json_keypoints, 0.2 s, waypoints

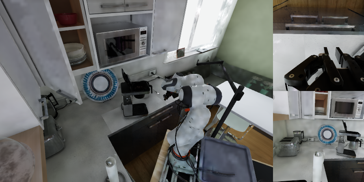R 244 -450 336, 24 -10 -96, 49 87 4, 23. Camera 72 612 1208, 35 -72 -60, -90 -44 0
{"arm": {"points": [215.0, -438.3, 451.7, 233.7, -468.7, 335.2, 254.7, -431.7, 336.7]}}

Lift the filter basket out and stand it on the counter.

{"arm": {"points": [279.5, -405.5, 568.9, 286.5, -431.0, 449.8, 302.4, -389.8, 450.1]}}
